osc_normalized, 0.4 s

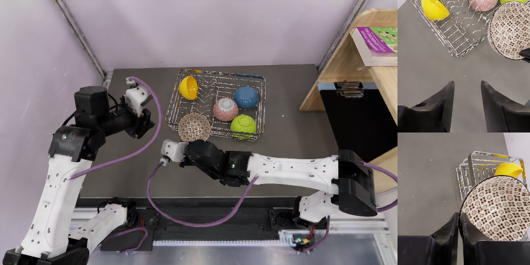R 217 81 194, 64 62 -46, 73 -29 62, 5. L 256 199 300, 65 -55 -52, -71 -69 -15, 35. Camera -110 20 854, 49 3 -87, 0 -100 -4

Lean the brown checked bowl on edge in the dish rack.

[0.215, 0.012, 0.119, 0.409, 0.310, -0.240, 1.00, -0.007, 0.244, -0.030, -0.012, 0.009, -0.003, 0.22]
